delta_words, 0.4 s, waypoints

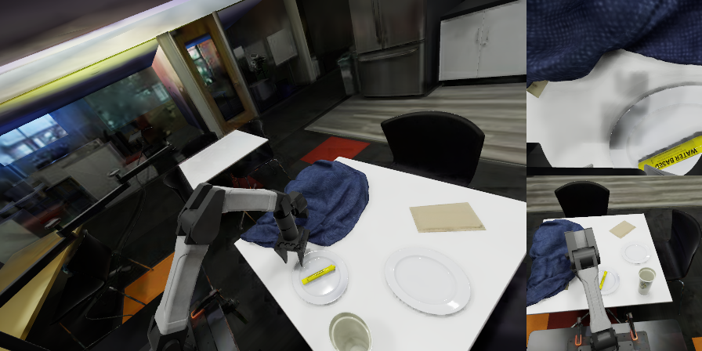R -156 637 445, -7 100 -4, 92 4 -40, 56. Camera 692, -21 50 84, 92 39 0

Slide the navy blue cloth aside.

R left 36 up 7 away 22 tipaway 6 ccw 23 tipright 1 open 8
